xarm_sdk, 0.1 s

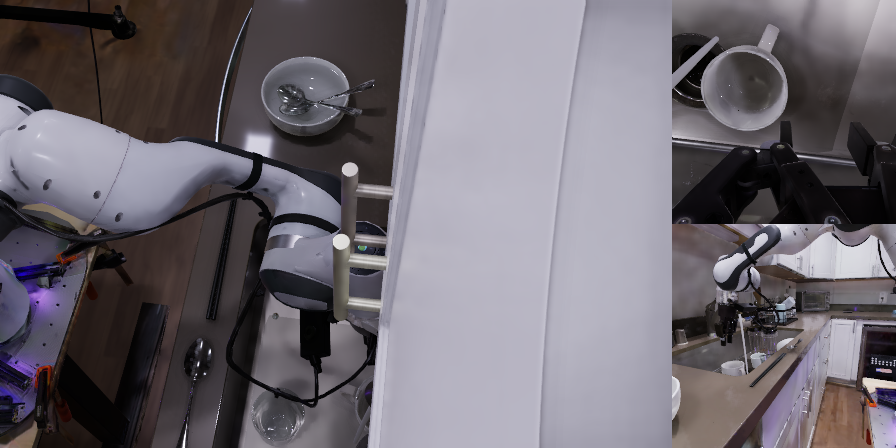R 712 -25 20, 9 5 -99, -16 99 3, 46. Camera 697 -439 1135, -6 48 -87, 99 12 0
arm.set_servo_cartesian([712.3, -25.1, 20.5, 178.2, 5.5, -171.0])
arm.set_gripper_position(444)

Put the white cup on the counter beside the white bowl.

arm.set_servo_cartesian([729.3, -41.7, -58.6, 179.8, 0.8, -169.5])
arm.set_gripper_position(404)
